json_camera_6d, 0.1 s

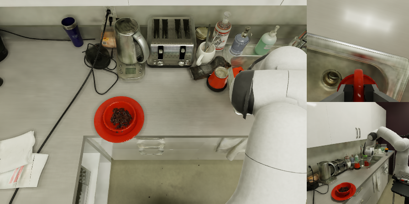R 547 -11 989, -2 33 94, -97 22 -10, 12. Camera 1141, -1 -45 -89
{"arm": {"position": [0.547, -0.011, 0.989], "rotation": [0.243, 0.917, -0.316, -0.970, 0.223, -0.101], "gripper": 0.012}}

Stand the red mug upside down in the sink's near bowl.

{"arm": {"position": [0.562, -0.022, 1.013], "rotation": [0.199, 0.928, -0.315, -0.980, 0.180, -0.089], "gripper": 0.000}}
